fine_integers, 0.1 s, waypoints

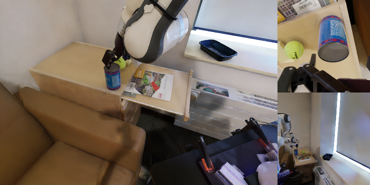R 557 324 114, 39 23 -89, -50 87 1, 89. Camera 61 408 451, 65 -26 -71, -31 -95 5
55691,32406,11411,-6906,25900,1752,8936

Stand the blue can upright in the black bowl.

56363,32528,11954,-6912,25721,1738,8937
